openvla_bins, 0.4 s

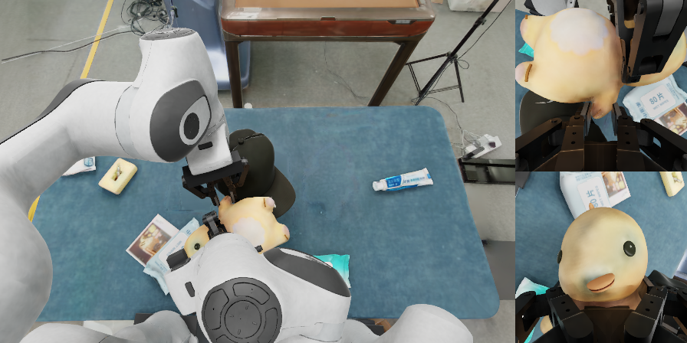R -71 142 566, -18 4 98, -42 -91 -4, 72. L -71 52 583, 13 69 71, -95 30 -12, 24. Camera 862, -1 -40 -92

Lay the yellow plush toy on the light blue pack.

128 127 128 128 128 128 255 128 128 128 128 128 128 0
